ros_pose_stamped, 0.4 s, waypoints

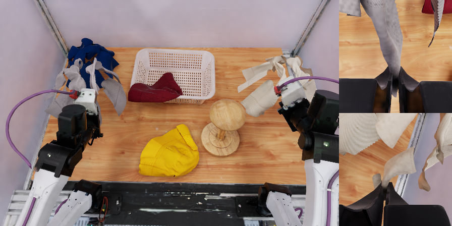R 241 -354 271, 84 -2 -55, 31 -81 50, 6. L 228 280 221, 86 -1 -51, -4 -100 -4, 7. Camera -170 13 951, 51 3 -86, 2 -100 -2
right_pose: {position: {x: 0.2406, y: -0.3539, z: 0.2707}, orientation: {x: 0.838, y: 0.265, z: 0.451, w: 0.154}}
right_gripper: {position: 0.0064}
left_pose: {position: {x: 0.2277, y: 0.2800, z: 0.2209}, orientation: {x: -0.869, y: 0.027, z: -0.495, w: 0.009}}
left_gripper: {position: 0.0070}

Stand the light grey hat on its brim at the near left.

right_pose: {position: {x: 0.1931, y: -0.3807, z: 0.2056}, orientation: {x: 0.883, y: 0.170, z: 0.397, w: 0.182}}
right_gripper: {position: 0.0000}
left_pose: {position: {x: 0.2019, y: 0.3030, z: 0.1855}, orientation: {x: -0.874, y: -0.110, z: -0.470, w: 0.053}}
left_gripper: {position: 0.0000}
